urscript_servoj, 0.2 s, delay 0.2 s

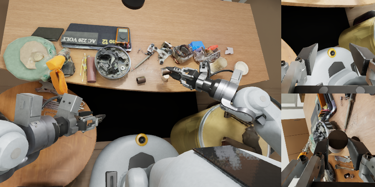R joints -71 42 5 120 122 -14 23, 393 -45 122, 53 69 -49, -29 -40 -87, 30. L joints 74 27 17 -133 -102 -4 12, 227 227 128, 29 -58 -76, -29 -81 51, 54. Camera 149 201 705, 25 -21 -95, -5 -98 20
servoj([-1.2447, 0.7335, 0.0842, 2.1023, 2.1344, -0.2431, 0.4078]) # right
rq_move(177) # right
servoj([1.2833, 0.4654, 0.2958, -2.3273, -1.7757, -0.0698, 0.2167]) # left
rq_move(115) # left

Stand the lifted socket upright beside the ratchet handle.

servoj([-1.2711, 0.8532, 0.0902, 2.0104, 2.2183, -0.3073, 0.2822]) # right
rq_move(208) # right
servoj([1.2549, 0.4485, 0.1484, -2.2775, -1.7116, 0.0079, 0.3533]) # left
rq_move(113) # left
